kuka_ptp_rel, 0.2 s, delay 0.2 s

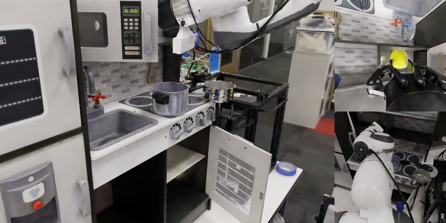R joints 12 10 -1 -99 -83 181 82, 751 239 797, 93 19 -32, -20 98 0, 55. Camera 156 884 886, 53 -77 -36, -82 -58 1

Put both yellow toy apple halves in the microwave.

PTP_REL {A1 -1.90, A2 5.99, A3 2.91, A4 6.39, A5 8.97, A6 -1.18, A7 -9.61}
GRIP(15.5)
